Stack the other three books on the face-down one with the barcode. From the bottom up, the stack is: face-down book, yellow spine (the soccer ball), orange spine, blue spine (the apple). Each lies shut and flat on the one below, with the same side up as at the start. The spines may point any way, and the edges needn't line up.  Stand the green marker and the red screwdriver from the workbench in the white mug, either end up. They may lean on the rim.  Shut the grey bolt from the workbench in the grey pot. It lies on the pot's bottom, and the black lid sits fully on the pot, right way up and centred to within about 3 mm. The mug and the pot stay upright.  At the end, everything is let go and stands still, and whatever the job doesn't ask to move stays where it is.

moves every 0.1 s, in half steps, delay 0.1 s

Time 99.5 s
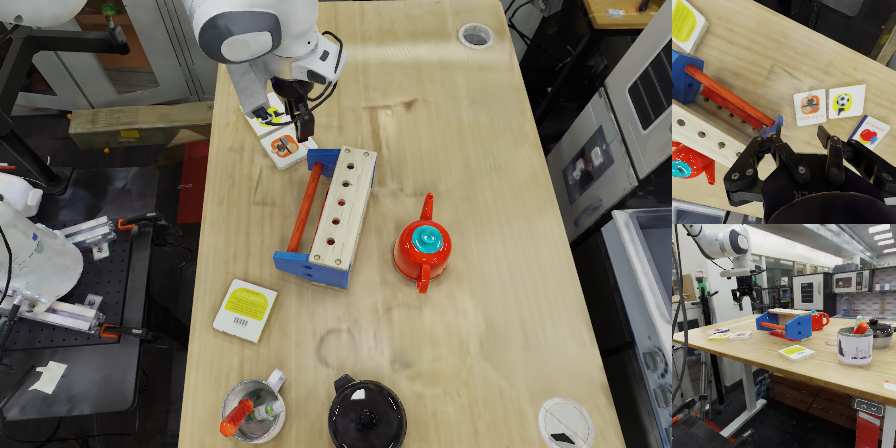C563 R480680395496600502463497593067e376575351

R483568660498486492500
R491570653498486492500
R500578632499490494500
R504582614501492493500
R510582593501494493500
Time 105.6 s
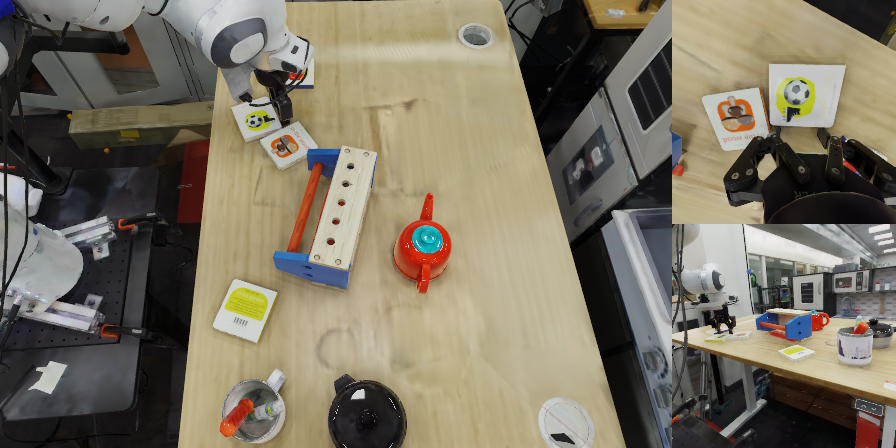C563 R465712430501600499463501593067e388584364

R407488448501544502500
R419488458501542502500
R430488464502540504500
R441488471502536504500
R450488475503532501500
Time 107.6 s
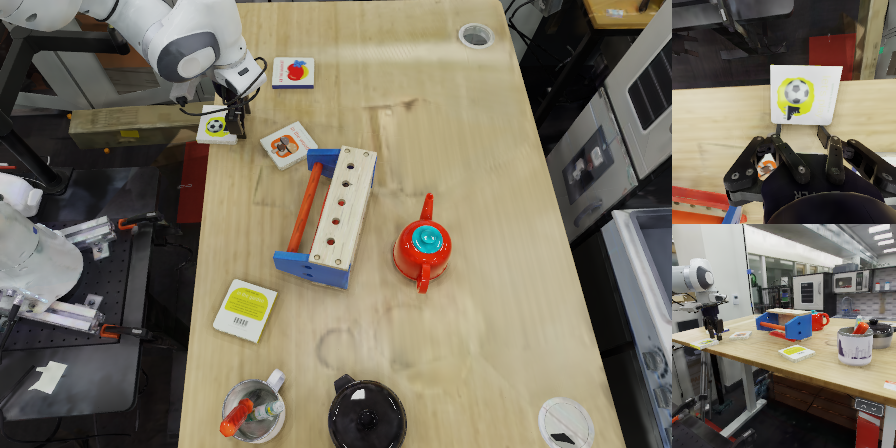C563 R447710421500600500504500600067e373575359

hold
hold
hold
hold
R510484501
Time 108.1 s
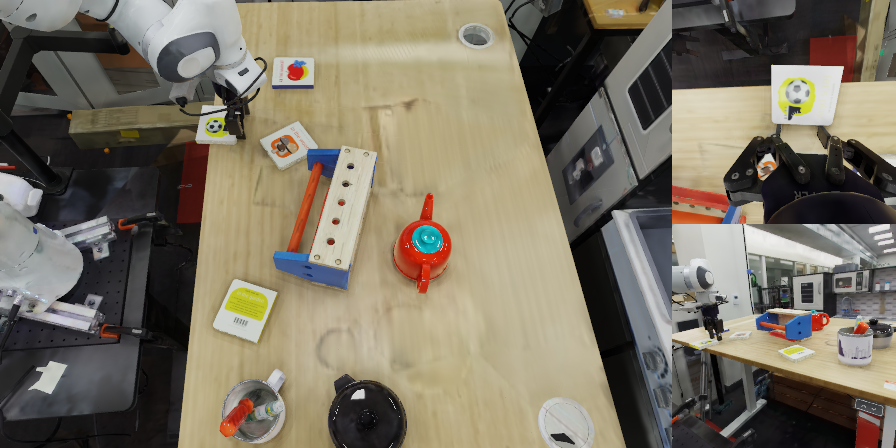C563 R446710420499600500503500600067e373575359

R514468501
R514456501501486493500
R510448501499470487500
R494452501497452479522
R476458497494438473522
R460468497490426469518
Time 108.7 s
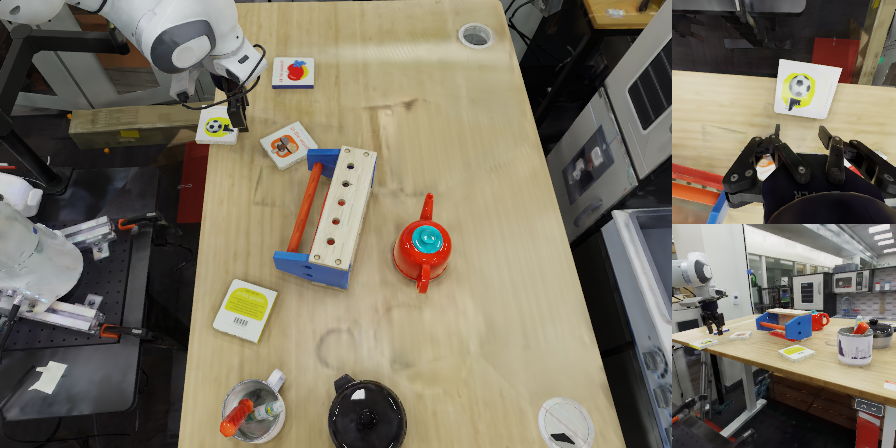C563 R447703421504600500488501599075e369573357

R454476500490418465510
R453482501486416462500
R453488501486414462500
R453490501481414462500
R454492503480414463500
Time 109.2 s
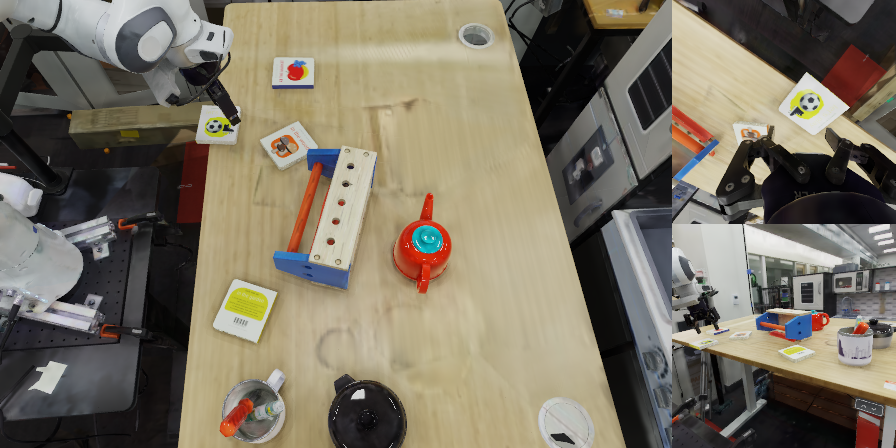C563 R440700420523597496443517580089e358570353

R455494505476418465500
R454496507474420466500
R455498509474426469500
R456502511476432472500
R462508510478442476500
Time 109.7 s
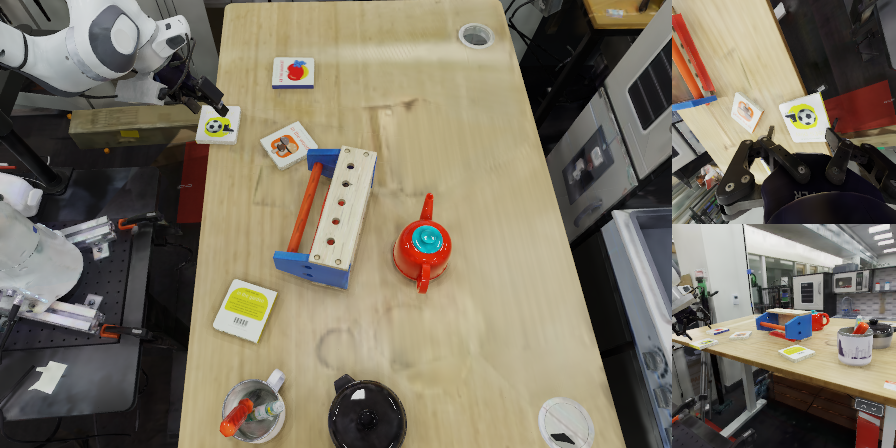C563 R433700420542590495419541542089e351569351

R467512511479450479500
R478518510483458482500
R486522508485466485500
R493518508492478490500
R496516509497488495500
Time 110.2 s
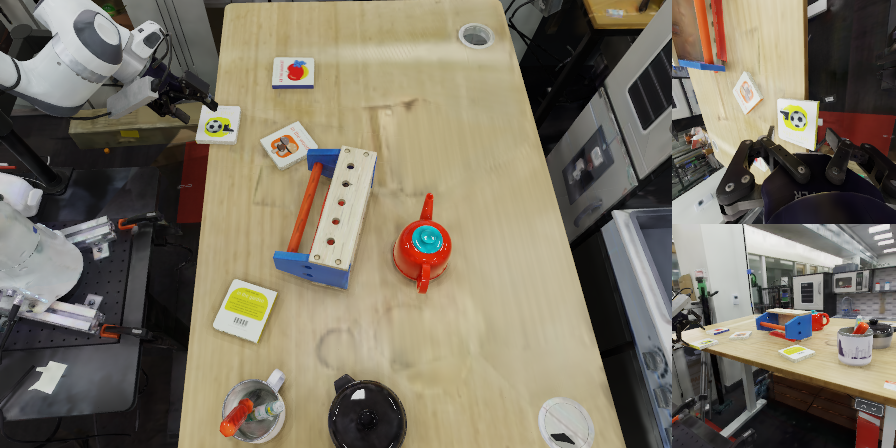C563 R427702420556583496417556506089e348569351

R497512511502494499500
R498510513
R496510514
R496510514
R496510514
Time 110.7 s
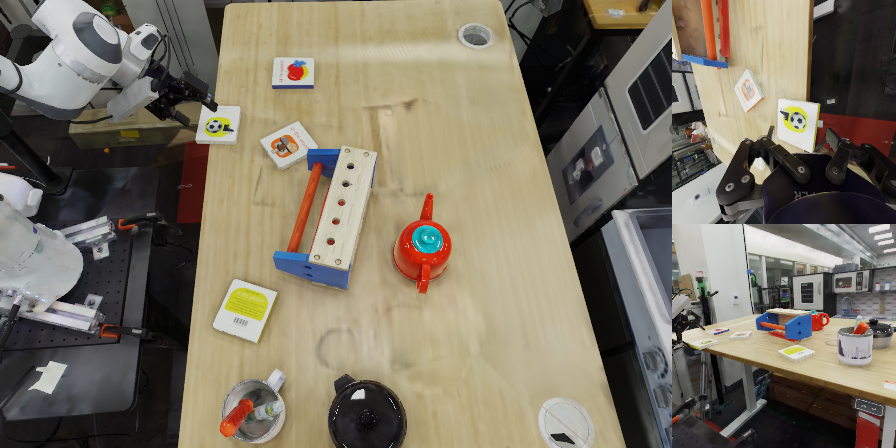C563 R427703420558582497418558502089e348569352

R498508513
R500504512
R500502512
R500500509
R500500504
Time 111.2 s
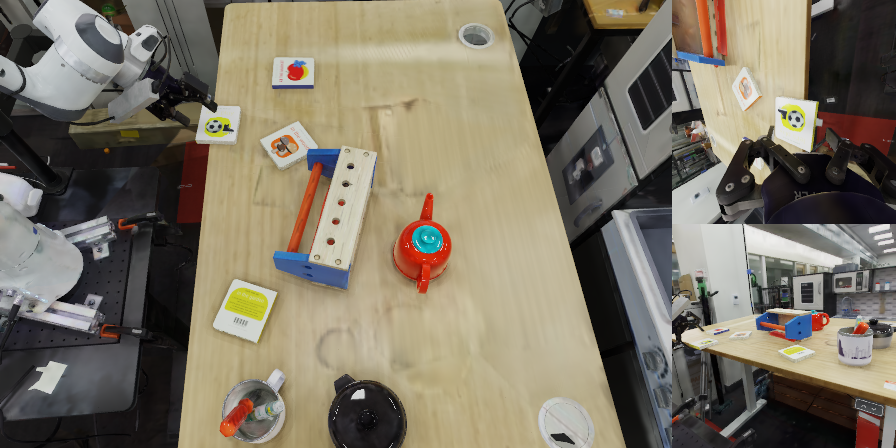C563 R427704421557582498418557503089e349569353

hold
hold
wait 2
R506506483
R513514465
R523526451
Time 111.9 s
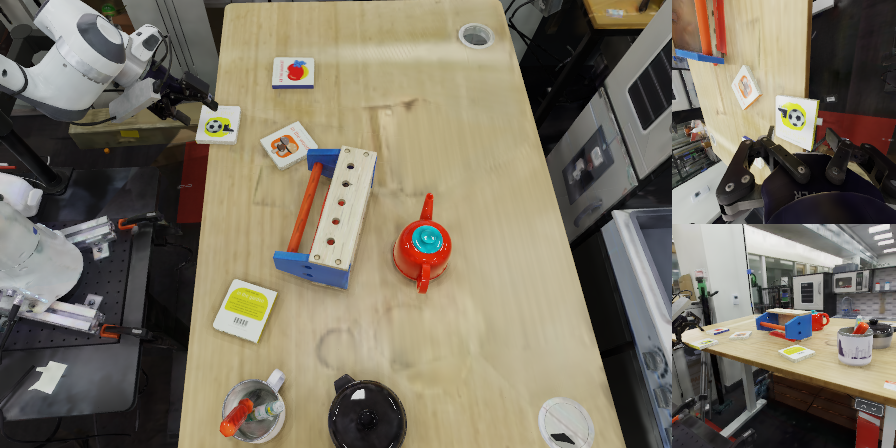C563 R427704421557582499418557502089e350569353

R526534440
R517530452
R518532467
R519532480
R518526490
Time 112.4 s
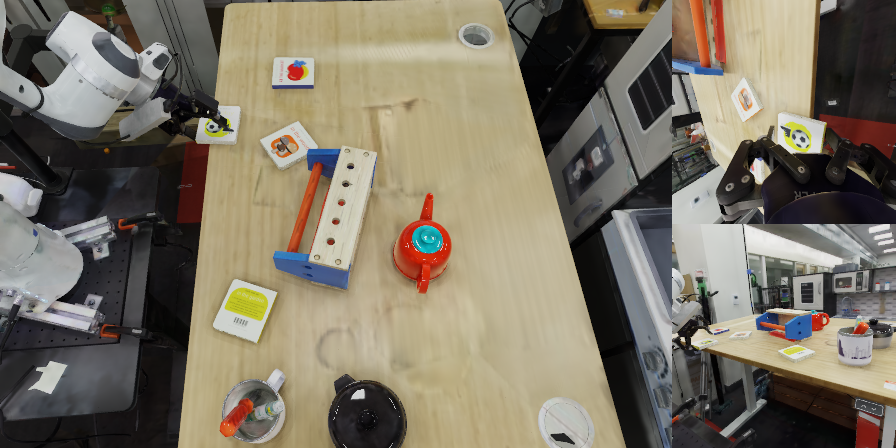C563 R432709413558582498418558502089e355569353

R523524496500500504500
R523522501
R524520503
R517514502
R515514503499500507500
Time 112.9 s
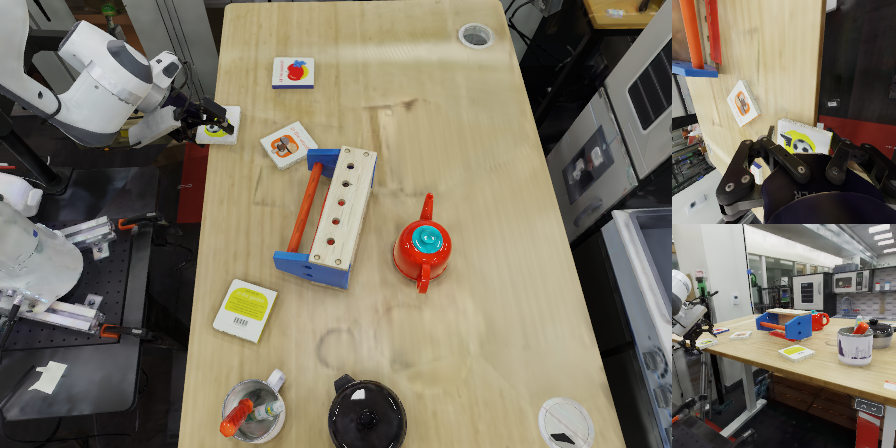C563 R435712412557582498418557502089e360570354

R517512502500500509500
R514508501500500509500
R512508498499498510500
R508508498498498513500
R506506499498498513500
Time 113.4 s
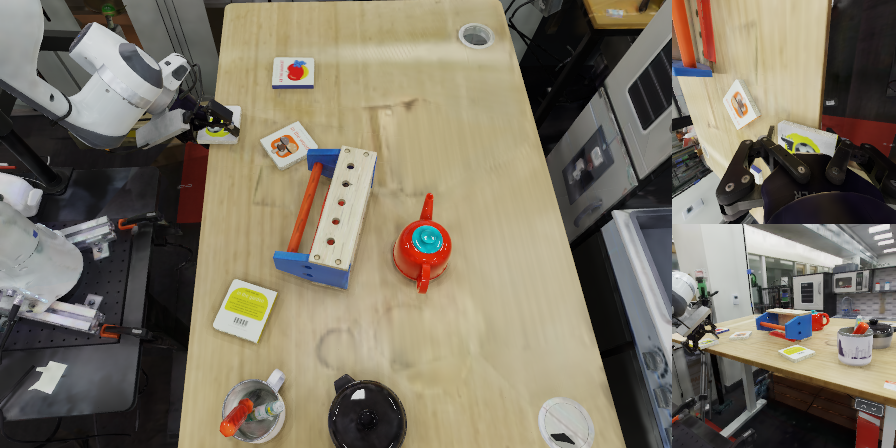C563 R437715412554584499416554503089e364571355

R506506499499500514500
R506506499499500514500
R506506499499498514500
R504504500499498510500
R504502498497498506500
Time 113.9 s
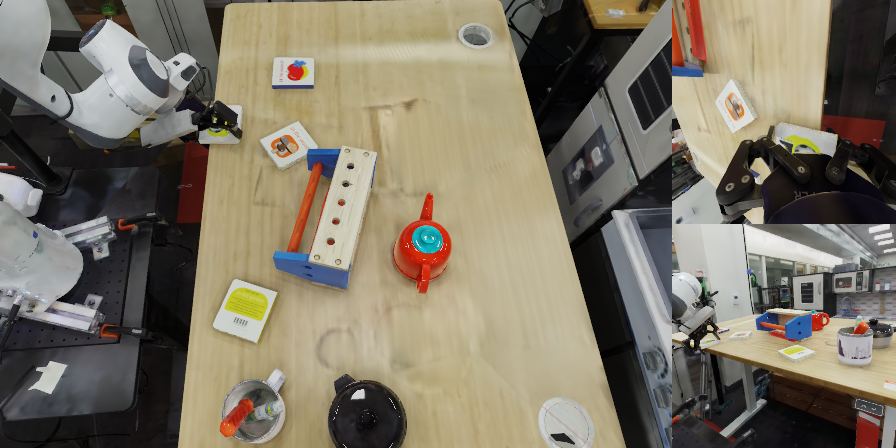C563 R438716412547588499412547503089e366572355

hold
hold
hold
R502500499499500503460
R502500499498500501460
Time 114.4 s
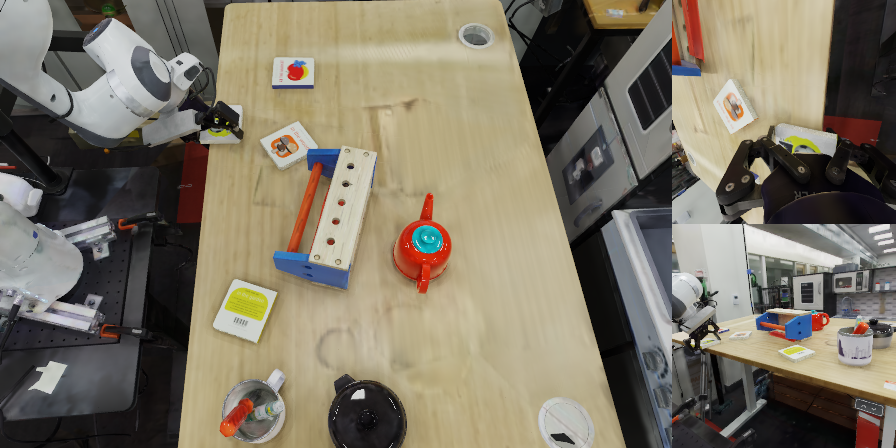C563 R438716412546589499411546502087e367572355

R500500500500500500460
R498500501500500500460
R496500502500500500460
hold
hold
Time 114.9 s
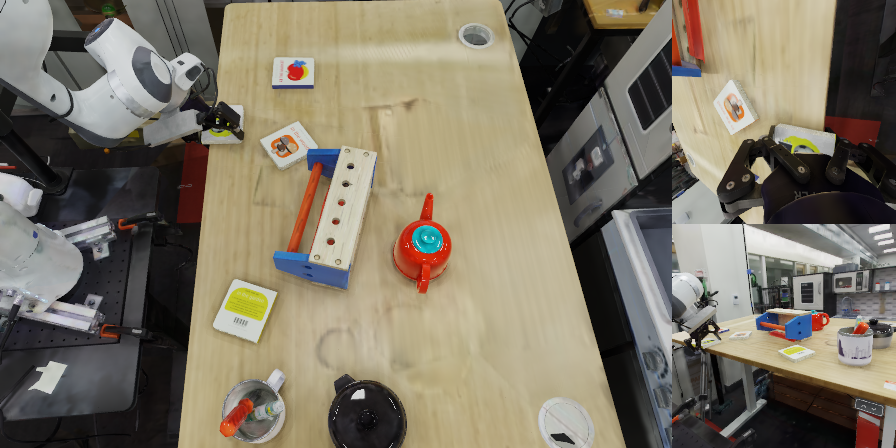C563 R439716412545589498411545502086e367572355

hold
hold
hold
hold
hold
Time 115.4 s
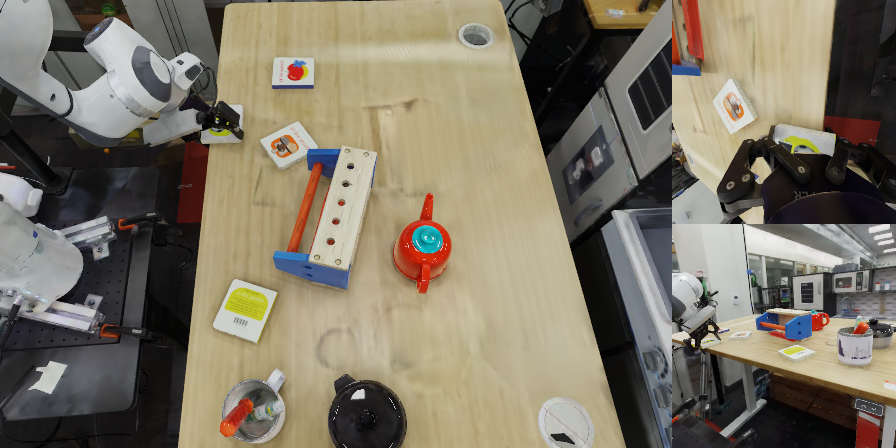C563 R438716412545589499411545502086e366572355

hold
R497482499
R495464498
R489432497
R485402494
R485384469502504495490
R485378444502510495490
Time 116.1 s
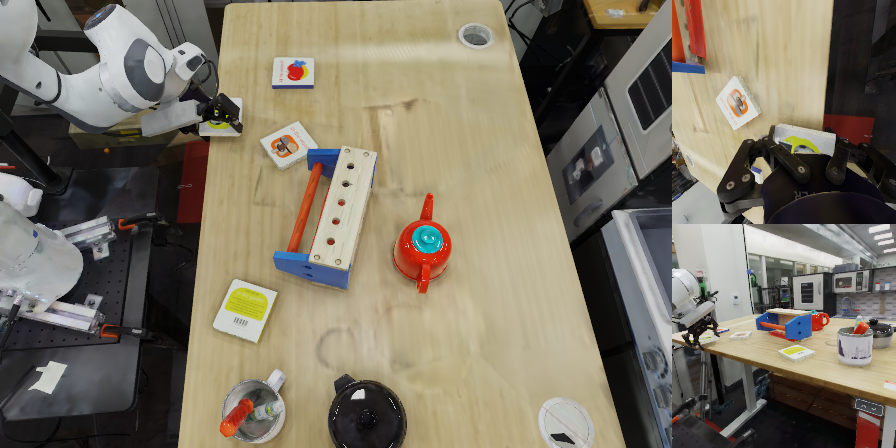C563 R438710414542591499409542504086e360571353

R492398390504522498490
R496418349503534501490
R501444316503546505490
R501462303503554510490
R501476303504560511490
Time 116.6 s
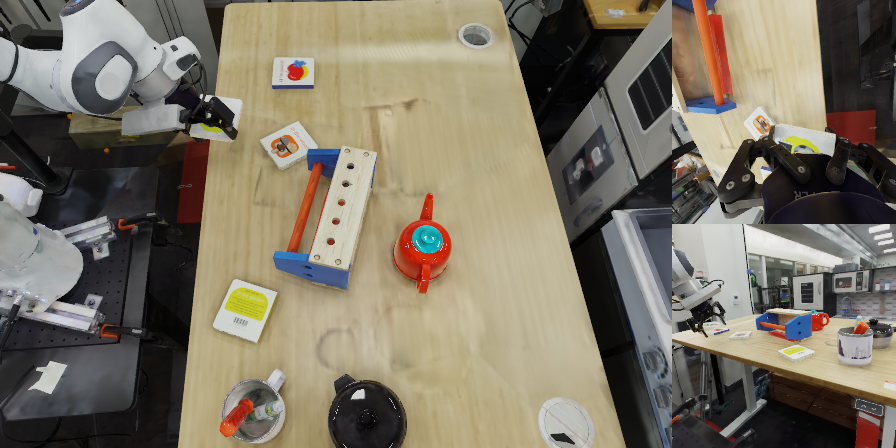C563 R440695396538592495410539522086e341568343

R502482305504564511490
R505488307501566511490
R509492305500568509490
R509498314498566508490
R509502321498564508490
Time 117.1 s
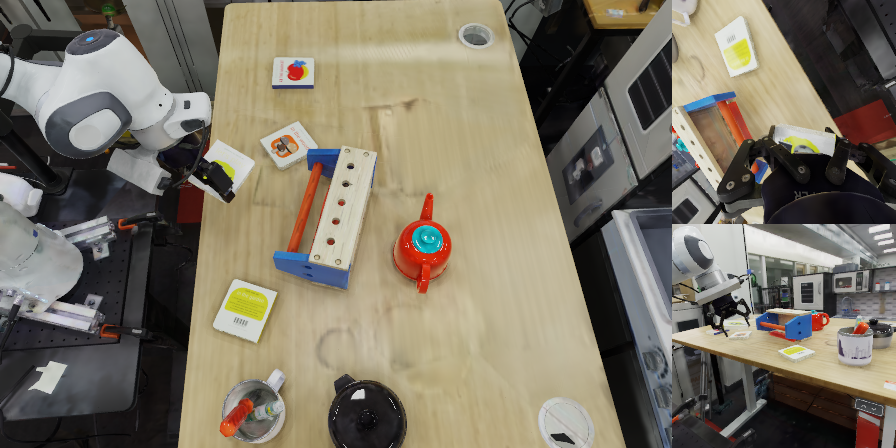C563 R443694362527595486424530557086e333569336

R509504338497558506490
R511504350494554506490
R515508366493546504490
R518512376491540505490
R517516390491532505490
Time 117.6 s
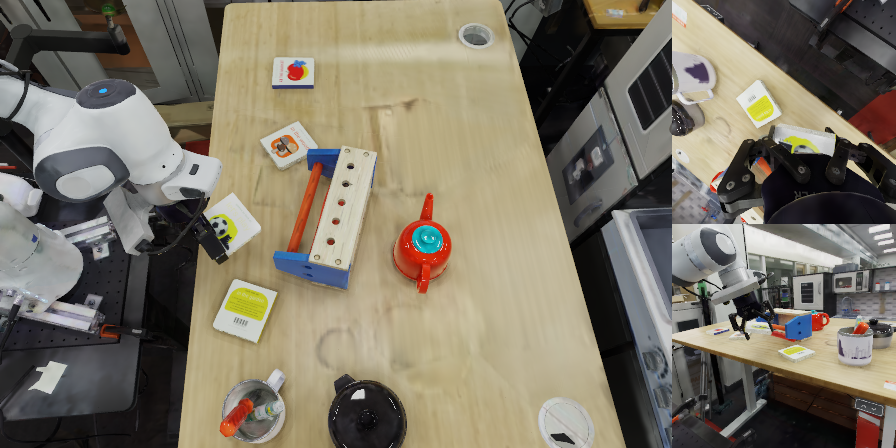C563 R444696335518596480445527579086e334569337

R517520402490526503490
R513514429490518503490
R512508455491512500490
R512502473493506499490
R510496481495504498490
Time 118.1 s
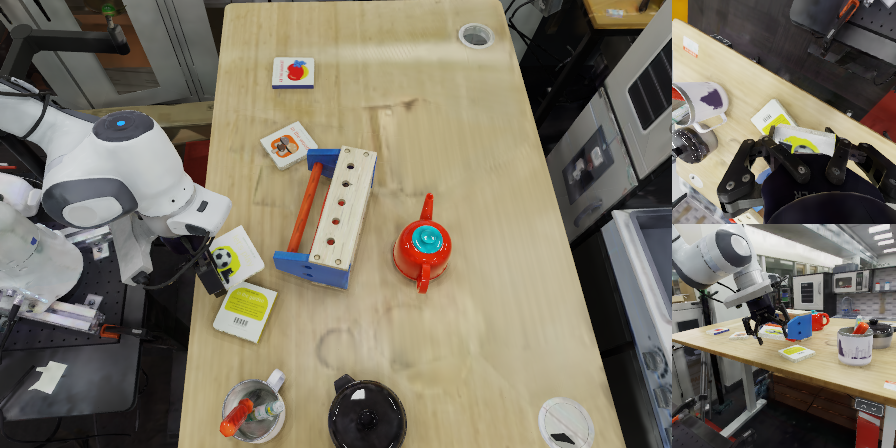C563 R445699323513596476454527585086e340568338

R510494481495504498490
R508494482495504498490
R506496483495502498490
R503498489
R502500495
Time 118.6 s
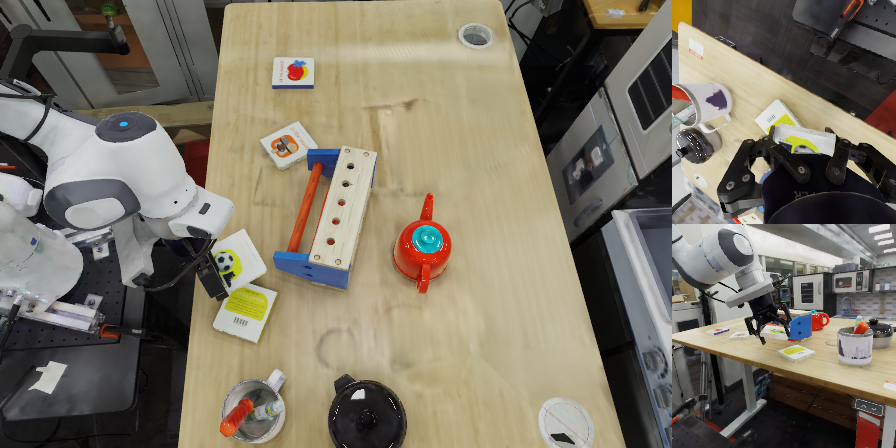C563 R446698321513596474455529585086e341568338

hold
hold
hold
hold
R502500483
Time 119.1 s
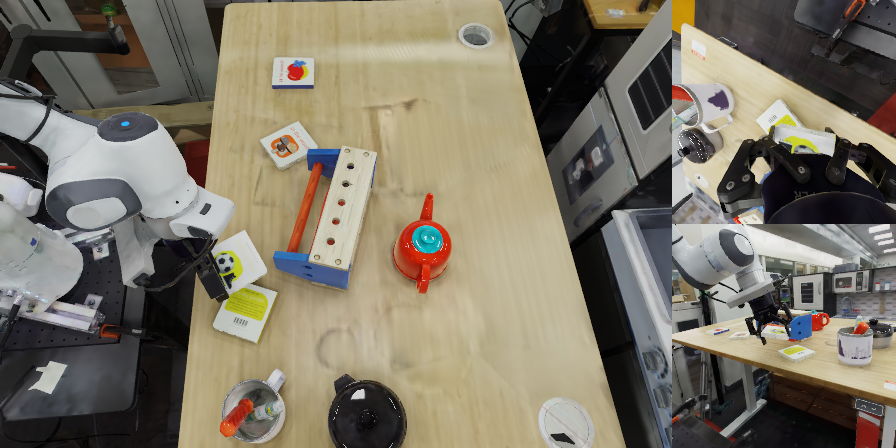C563 R446698321513596474456530585086e342568339

R505500468
R509506454
R512512448
R513524457
R513534465
R512538477
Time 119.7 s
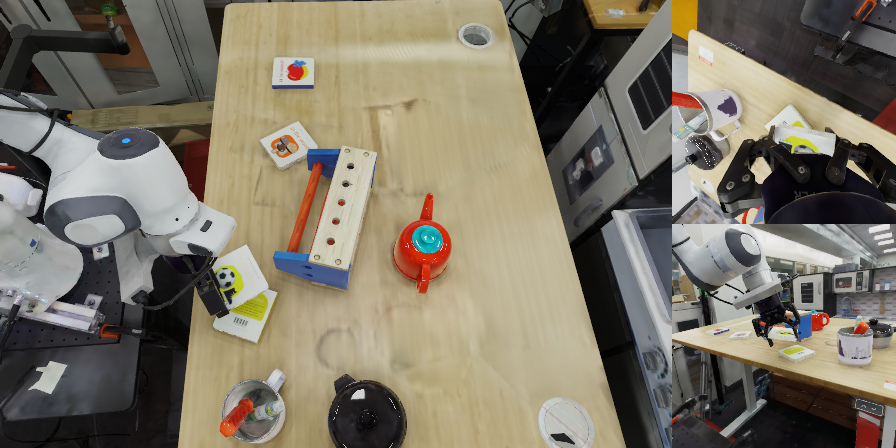C563 R447699314513595473457530585086e345568338

R513538482
R511528487
R511524487
R509518488
R509518488
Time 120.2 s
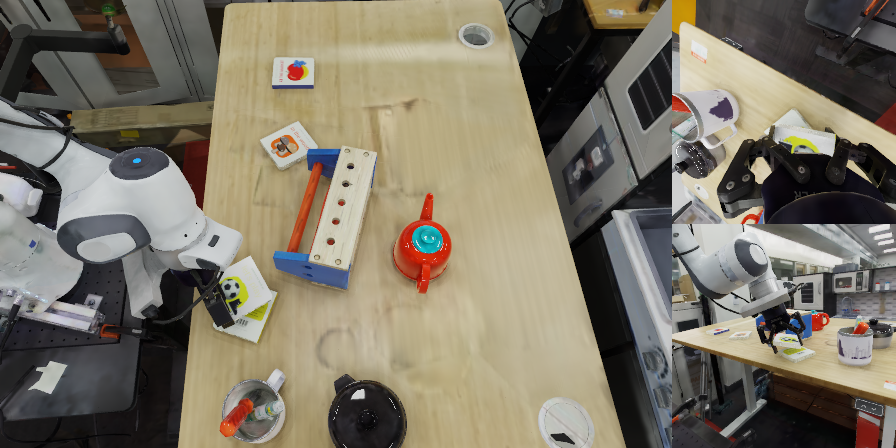C563 R448705311512595473456530585086e352568337

R506512490
R506514490
R507514492
R507514492
R507510492
